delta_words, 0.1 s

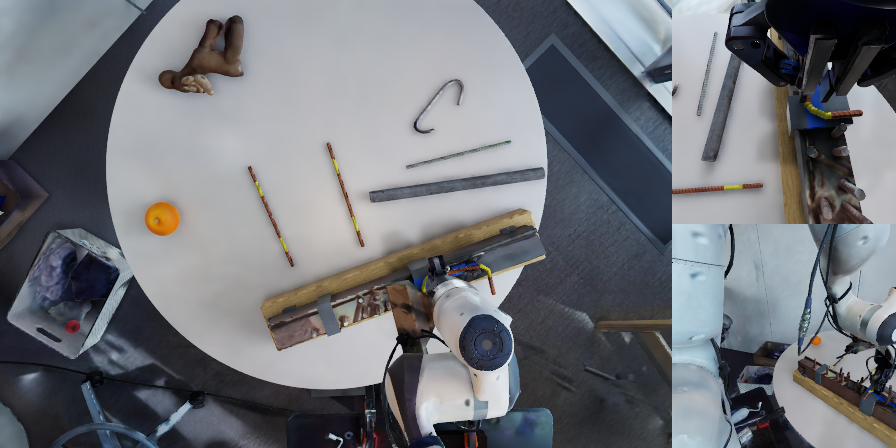R 183 942 -237, 0 100 -1, 25 -1 -97, 22. Camera 1100, -1 99 -13, 100 1 0

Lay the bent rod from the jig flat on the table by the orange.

R right 1 down 9 away 4 tipaway 1 cw 1 close 1
